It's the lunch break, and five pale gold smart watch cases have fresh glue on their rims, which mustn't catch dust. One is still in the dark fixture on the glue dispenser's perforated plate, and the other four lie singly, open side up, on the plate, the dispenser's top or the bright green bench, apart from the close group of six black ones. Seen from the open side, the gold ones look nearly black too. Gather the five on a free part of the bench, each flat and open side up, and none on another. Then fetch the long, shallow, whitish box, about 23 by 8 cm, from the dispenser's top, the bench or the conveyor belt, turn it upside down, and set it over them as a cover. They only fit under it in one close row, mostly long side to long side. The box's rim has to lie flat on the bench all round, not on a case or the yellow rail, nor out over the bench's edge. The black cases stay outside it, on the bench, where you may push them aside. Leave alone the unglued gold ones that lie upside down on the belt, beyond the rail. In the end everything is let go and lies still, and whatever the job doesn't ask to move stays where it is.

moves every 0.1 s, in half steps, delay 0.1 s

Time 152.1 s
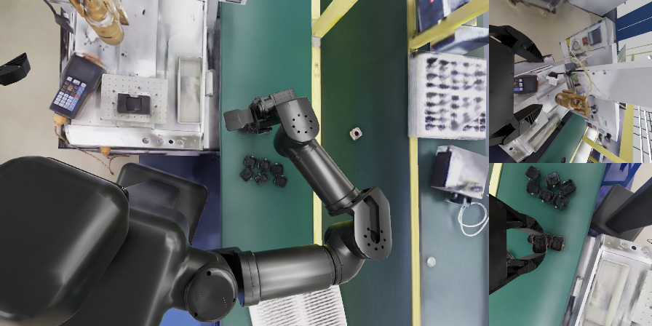C579 R551700290499600499481500598045e578616212 L400653325541557572587499451095e341663241

R601508489501536498490
R576518492500526500490
R538528494500514500490
R517532498
R503522497
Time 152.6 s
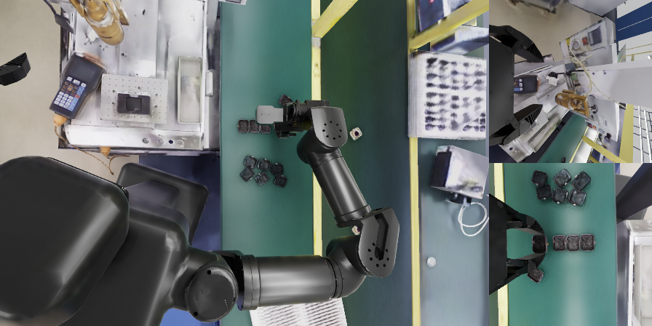C579 R567704289500600501501499600045e578615206 L400653325541557572587499451095e341663241

R501508498
hold
hold
R502510501
R502520501
R501522498
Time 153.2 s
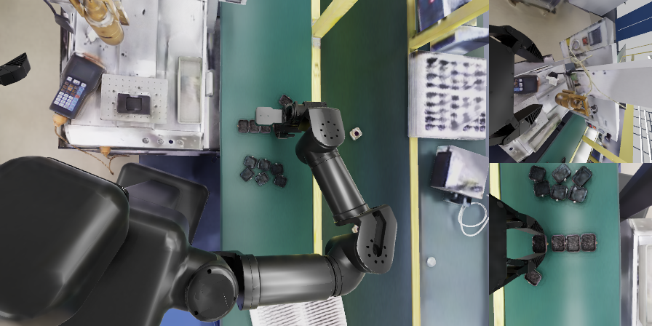C579 R568707289500600501501499600045e578616207 L400653325541557572587499451095e341663241

R500520497
R496512499
R490506500
R494502501500500500520
R497500500499500502520
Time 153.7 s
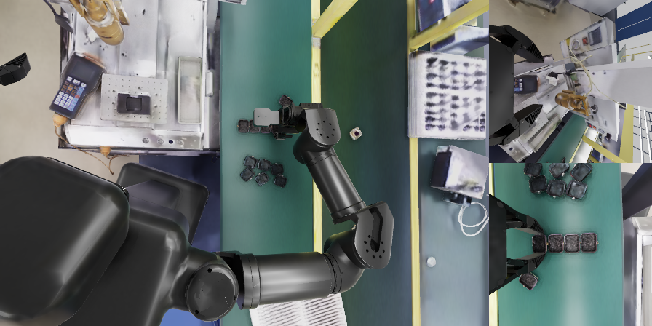C579 R567710288500600500501500600046e578617208 L400653325541557572587499451095e341663241

R498500499500500500517
R498500499500500500508
hold
hold
hold
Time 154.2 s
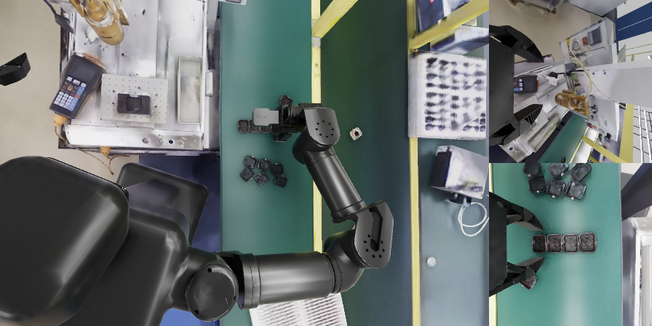C579 R566710289500600500501500600064e578617208 L400653325541557572587499451095e341663241

hold
R500486500
R500474500
R504464514500488500500
R507460523500478500500
R521476545503458500500
R526496560503440500500
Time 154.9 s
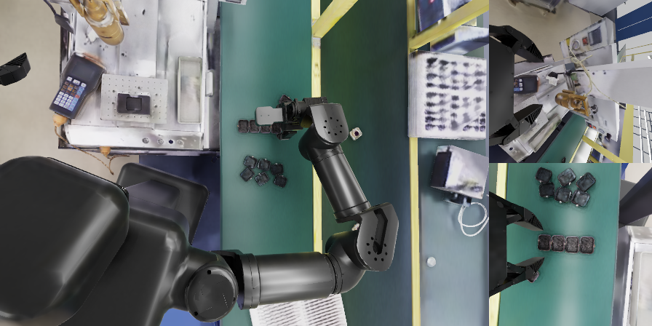C579 R567704291499600499487501599064e578616211 L400653325541557572587499451095e341663241

R535506572501428498500
R536506573501428498500
R531502548501452498500
R527500540500462497500
R526504544498450499500
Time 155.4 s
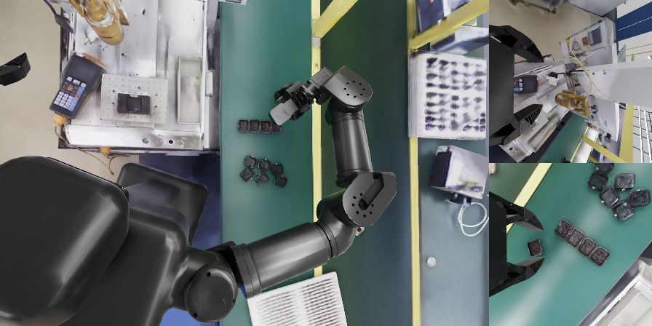C579 R573705305499600500435500576064e572617231 L400653325541557572587499451095e341663241

R519500541500462500500
R518498525501482498500
R512500510501492498500
R502498504
hold
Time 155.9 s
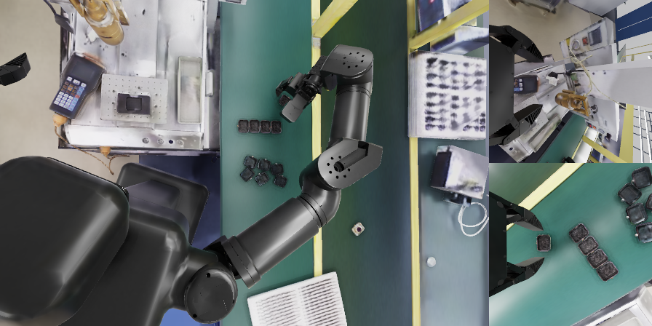C579 R576706312499600500419499558064e562617248 L400653325541557572587499451095e341663241

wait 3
R503508500
R503520500498502499500
R500524497
R498524499
R500516500
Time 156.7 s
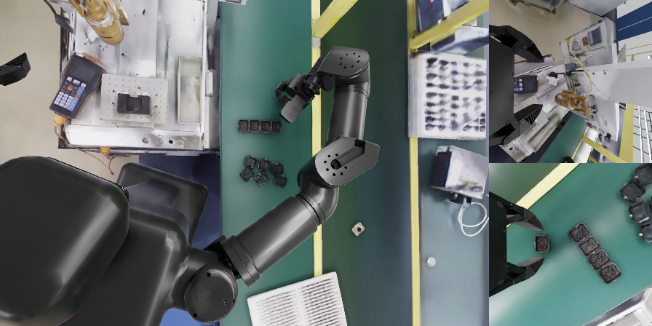C579 R576709312500600500419500559064e562618248 L400653325541557572587499451095e341663241

R498512499
R500506500500500500460
R498504499500500500460
R498502499500500500460
R498502499500500500460
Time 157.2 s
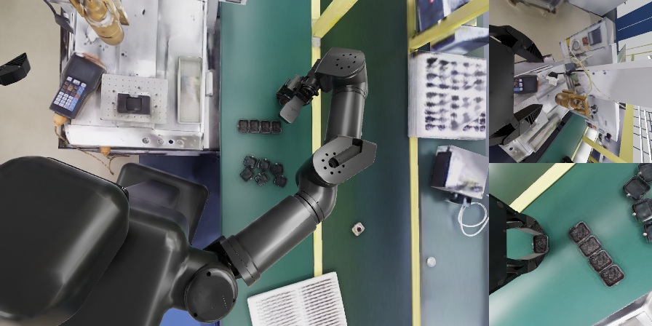C579 R576711312500600500419500559045e561619249 L400653325541557572587499451095e341663241

R499500502500500500460
R500500500500500500460
R500486500
R500470500
R499454492502512501490
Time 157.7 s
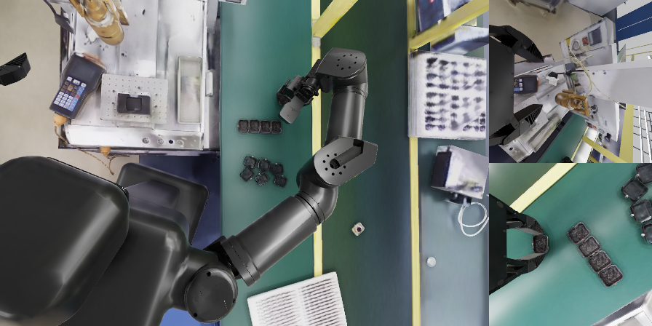C579 R576710311500600499419501559045e563619246 L400653325541557572587499451095e341663241

R499446482502526501490
R502468456500550500490
R496490441502568501490
R491502421500578503490
R487500418499584502490
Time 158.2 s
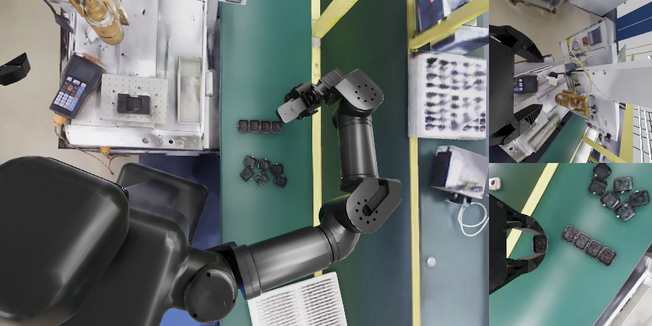C579 R579702302500600500453500589045e574616225 L400653325541557572587499451095e341663241

R487504433500570500490
R487510446500554500490
R489522468500528503490
R493530489502508501490
R498520496
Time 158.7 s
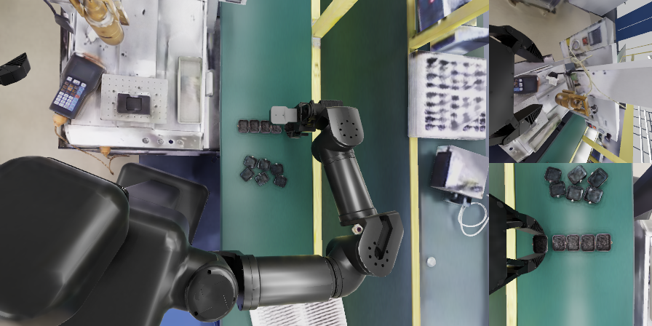C579 R577705289500600500500500600045e578616206 L400653325541557572587499451095e341663241

R498506499
hold
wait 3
R502510501
R504520501
R504524498
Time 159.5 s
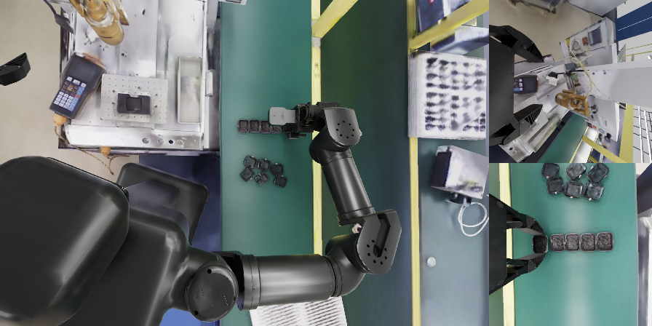C579 R577708289500600501501499600045e578616207 L400653325541557572587499451095e341663241

R504520495
R497512497
R491506498
R493504499500500500520
R496502499500500500520
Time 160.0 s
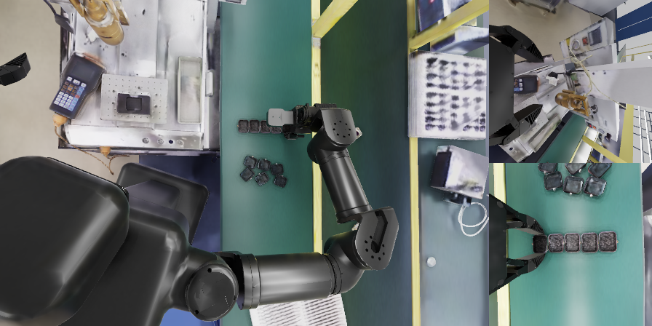C579 R577711289500600500501500600046e578617208 L400653325541557572587499451095e341663241

R498502499500500500517
R498502499499500502508
hold
hold
hold
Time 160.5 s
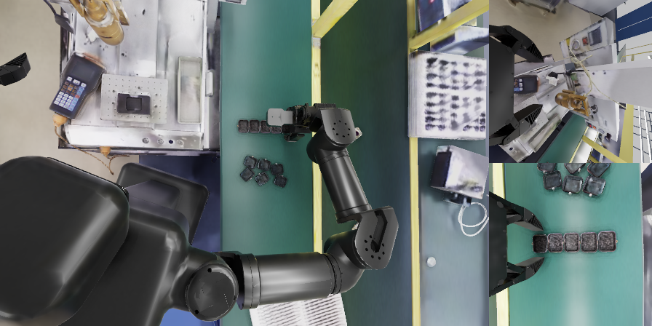C579 R577711289500600500501500600064e578617208 L400653325541557572587499451095e341663241

hold
R501490498
R501482498
R496458505501500498530
R488438508501500498530
R475434518503500500522
R465440521503500500509
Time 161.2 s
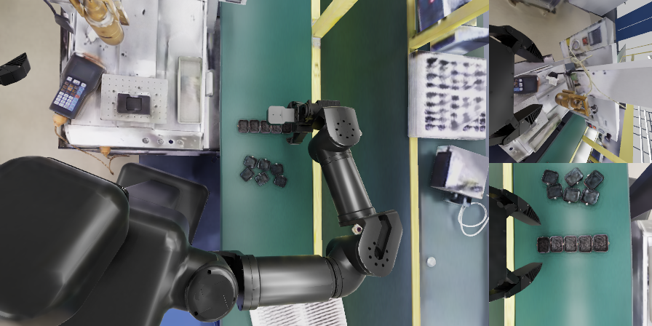C579 R575703288500600499501501600089e578615206 L400653325541557572587499451095e341663241

R470458515
R480472512
R492486507
R498492506
R500496503
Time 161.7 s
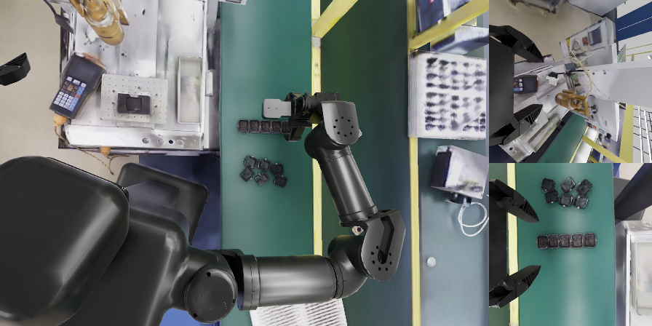C579 R570695291500600499501501600095e578614207 L400653325541557572587499451095e341663241

R500496503
R500496503
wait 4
R488500506500494500500
R477502510500488500500
R454504522500474500500
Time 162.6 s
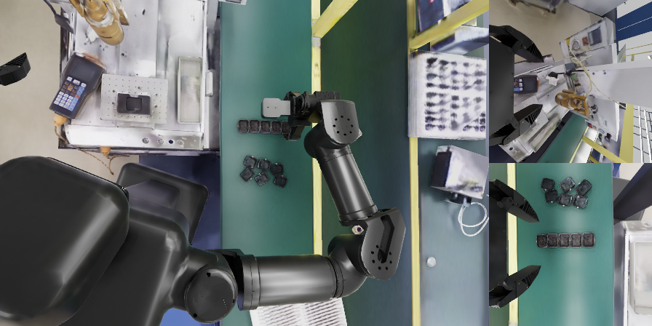C579 R568695292500600500497500600095e578614210 L400653325541557572587499451095e341663241

R435506533500464500500
R411508544500450500500
R397508551500440500500
R388508556500438500500
R390510558500438500500
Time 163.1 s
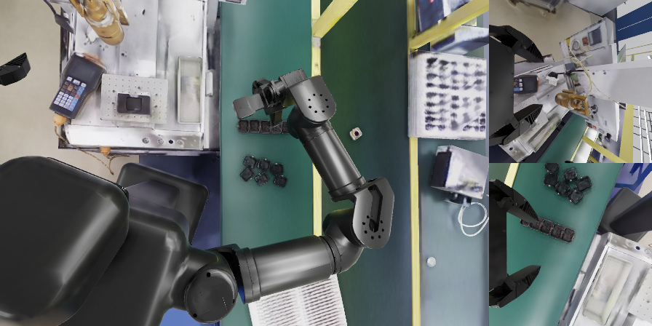C579 R546696302499600500457500590095e575615223 L400653325541557572587499451095e341663241

R390510558500438500500
R391510559500438500500
R391510559501438498500
R391510559501438498500
R391510559498440499500e398492605
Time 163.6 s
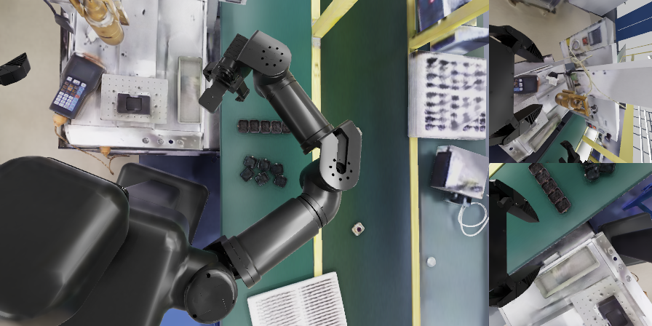C579 R515698317499600500414499550095e560616250 L400653325541557572587499451095e341663241

R396508560498442499500e380492599
R417512552501450498500
R432516543501460498500
R464544525500478497500
R483568512498490499500
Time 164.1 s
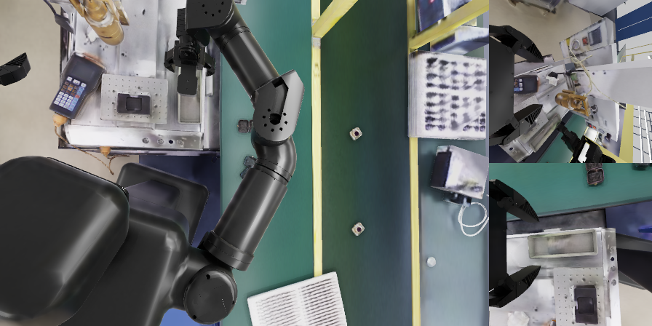C579 R491701330499600500400499506095e533617270 L400653325541557572587499451095e341663241

R503564500
R501544498
R504524498
R503510497
R503504497
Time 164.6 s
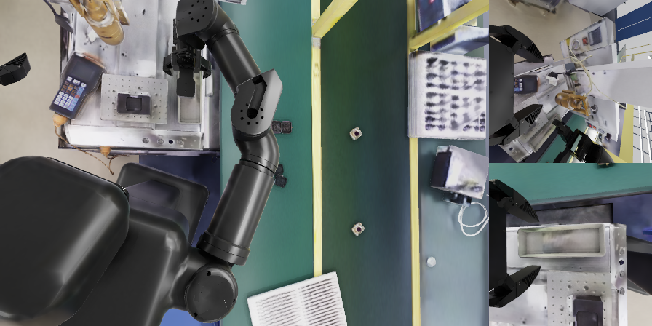C579 R490712331500600499400500503095e525622273 L400653325541557572587499451095e341663241

R503504497
R503502497
R504502498
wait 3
R505510497
R508520493502498501500
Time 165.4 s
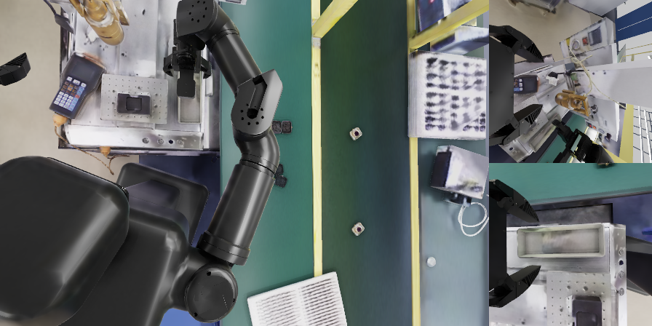C579 R490712331500600499400500503095e525622272 L400653325541557572587499451095e341663241

R505526494
R500528497
R497526497
R498524499
R500516500
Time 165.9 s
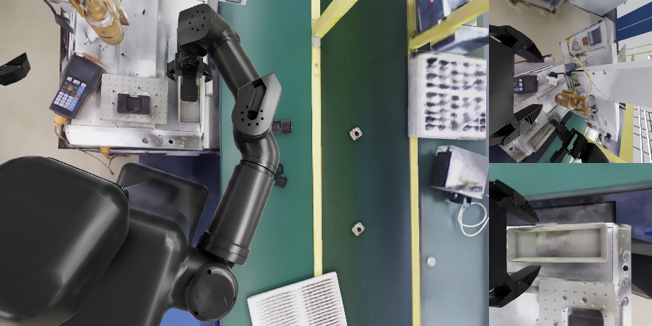C579 R491719330499600500400499502095e526625272 L400653325541557572587499451095e341663241

R497508500
R497502500500500500465
R497500500500500500465
R500500500500500500470
R500500500500500500479
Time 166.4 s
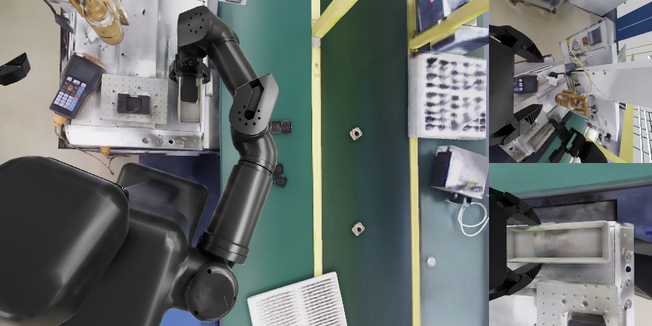C579 R491720330500600500400500502082e525625272 L400653325541557572587499451095e341663241

R500500500500500500479
R500500500500500500479
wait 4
R498488499
R497474500
R497440503
R499410504
R502392504 Le487484482
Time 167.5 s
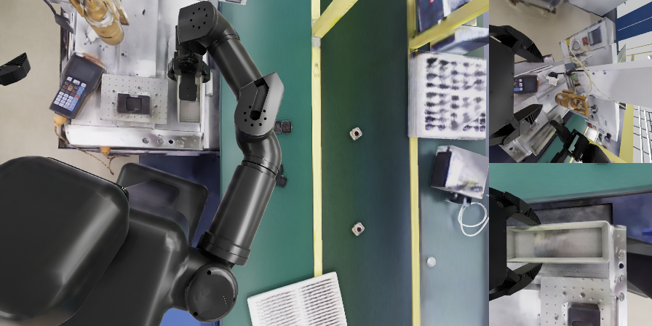C579 R491713329500600499400500503082e528622271 L400653325541557572587499451095e341663241

R502386501500502500490 Le483482476
R516408487501518498490
R531436474503532500490
R554458449502550501490
R565462434502564501490 Le485480477
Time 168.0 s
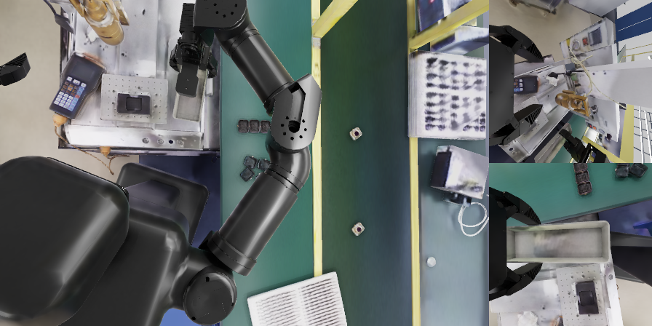C579 R497691325501600500403501523082e543612264 L400653325541557572587499451095e340661239

R575462422500572500490 L511502499503506500500e497494482
R575458416500578500490 L519508495506514499500
R554466436502558501490 L528504497507518495500
R535476456502534501490 L532500498508518493500e525524492
R528480466502530501490 L532502498507518495500
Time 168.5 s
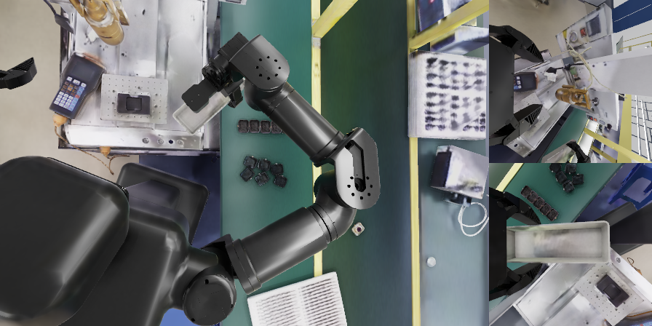C579 R515683308501600499434501575082e567608241 L404655324549554569582499442095e344665238

R532480469502532501490 L531504494507518495500
R535480466500536500490 L542506493509526492500e509498431
R538478462500540500490 L557508487512534492500e474458398
R542476457502544501490 L575526473509548492500e455434405
R548474454502546501490 L584538465506556489500
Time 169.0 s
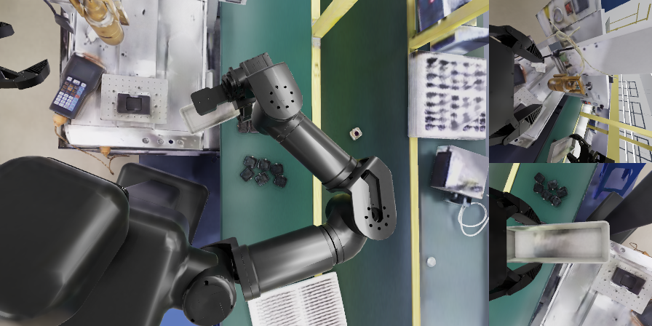C579 R526679299500600499464501593082e573607228 L415654325567543561567501426095e346665227

R548474454500546500490 L602540462507562482500
R544474458500544500490e513482449 L622540454508568478500
R528480471502530501490e508484465 L626536445506560477500
R519488482503518500490 L623530440505548478500e494508565
R508496491501508498490 L620524427505536481500e505514548
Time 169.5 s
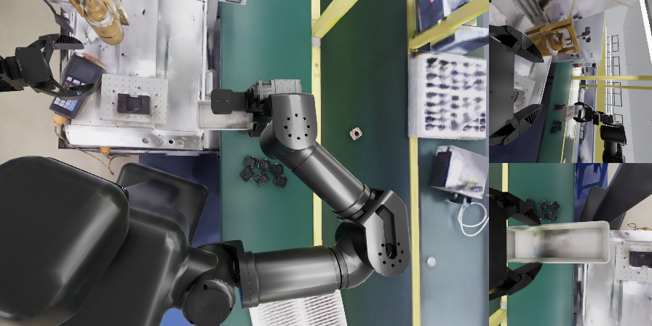C579 R536674289500600500499500600082e577605216 L444662316595523521522499403095e341661230

L615524420504526483500
L616516413504522483500
R500496503 L613512414503518484500
L610508417503516484500
L608506423503514484500
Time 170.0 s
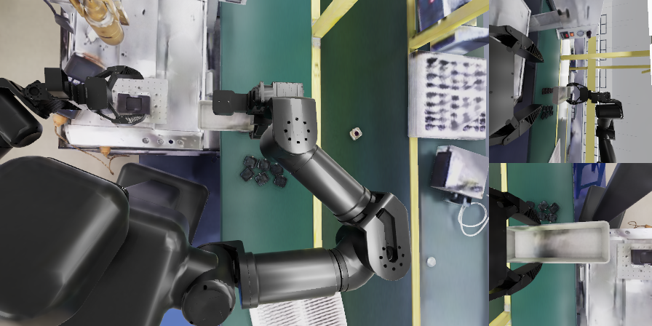C579 R537674288500600500501500600082e577604215 L477667297600505504505499400095e350670238

L598504445502512488500e554538523
L587502462502508494500e551532533
L562500478504506498500
L542496483503506500500
L518498491504504501500
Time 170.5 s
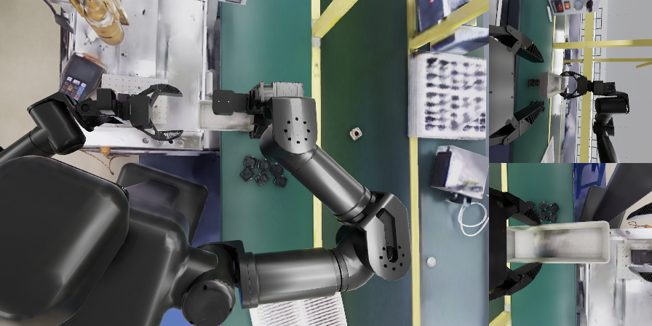C579 R537674288500600500501500600082e577604215 L496667290600500501501498400095e362678242

Re500490500 L503498490506504499500
Re500490500 L496500492
L496500492
L496500492
L496500492
